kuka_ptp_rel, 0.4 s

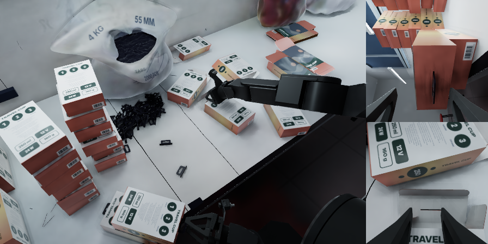R joints -52 10 58 -26 -55 -4 22, 684 -175 62, 70 12 -71, 15 -99 -1, 36. L joints -25 -4 -15 92 -93 23 -54, 267 248 97, 79 62 -1, -1 0 -100, 67. Camera 77 399 832, 54 -37 -75, -58 -82 -1

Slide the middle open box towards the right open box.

R: PTP_REL {A1 7.50, A2 7.97, A3 -2.95, A4 -23.62, A5 2.89, A6 -10.56, A7 16.69}
R: GRIP(36.4)
L: PTP_REL {A1 2.67, A2 -1.28, A3 1.21, A4 -0.66, A5 2.49, A6 -1.67, A7 1.49}
L: GRIP(68.0)
